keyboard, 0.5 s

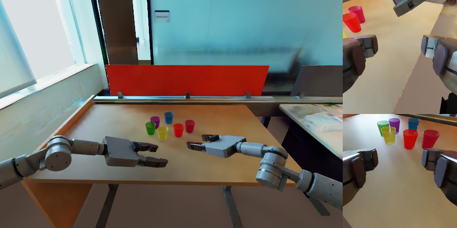R 151 617 751, -50 48 73, 84 3 55, 101. L -58 608 624, 75 51 42, 46 4 -89, 102. Base. Camera 755, 0 50 87, 100 0 0

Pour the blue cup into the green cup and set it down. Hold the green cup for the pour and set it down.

B 25 5 0.2
